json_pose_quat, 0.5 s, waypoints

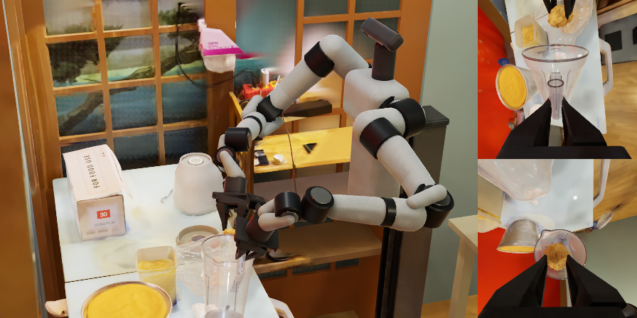R 454 165 224, 28 64 -72, -88 47 7, 29. L 474 323 254, 28 -39 -88, -92 13 -36, 16. Camera 890 1701 1203, -26 -86 -44, -96 28 0
{"right": {"position": [0.454, 0.165, 0.224], "rotation": [0.304, -0.463, 0.802, 0.222], "gripper": 0.029}, "left": {"position": [0.474, 0.323, 0.254], "rotation": [0.013, 0.610, -0.752, 0.249], "gripper": 0.016}}

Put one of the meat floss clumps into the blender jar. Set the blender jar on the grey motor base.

{"right": {"position": [0.459, 0.172, 0.230], "rotation": [0.319, -0.481, 0.784, 0.230], "gripper": 0.000}, "left": {"rotation": [0.014, 0.609, -0.753, 0.249], "gripper": 0.000}}
